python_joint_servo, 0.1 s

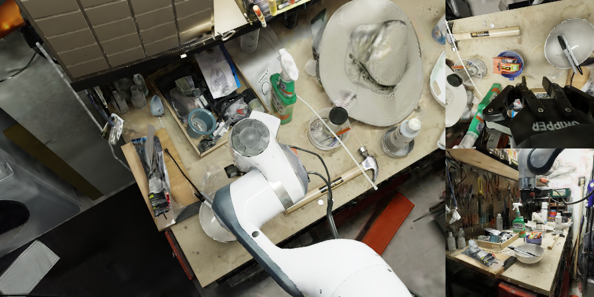R joints -6 -1 3 -124 -11 128 8, 550 -58 171, 5 -14 -99, 10 99 -13, 42. Camera 328 157 1273, 26 -15 -95, -49 -87 0
arm.servo_j([-0.110, -0.015, 0.054, -2.165, -0.187, 2.233, 0.142])
arm.gripper.move(0.042)

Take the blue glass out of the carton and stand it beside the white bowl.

arm.servo_j([-0.096, 0.111, 0.067, -2.030, -0.168, 2.243, 0.164])
